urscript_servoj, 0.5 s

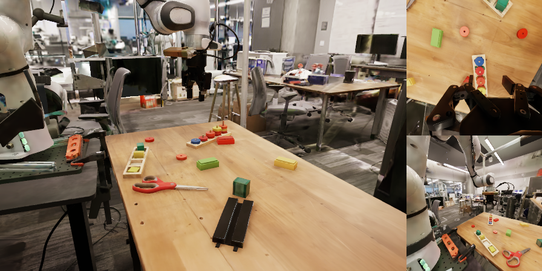R joints 0 15 4 -122 -4 134 -19, 556 31 179, -5 -6 -100, -44 90 -3, 60. Camera 329 -934 389, 24 91 -34, 97 -26 0
servoj([0.0079, 0.2672, 0.0657, -2.1282, -0.0782, 2.3356, -0.3360])
rq_move(64)

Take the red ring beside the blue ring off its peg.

servoj([-0.0128, 0.4245, 0.0878, -2.0412, -0.0376, 2.4496, -0.4619])
rq_move(90)
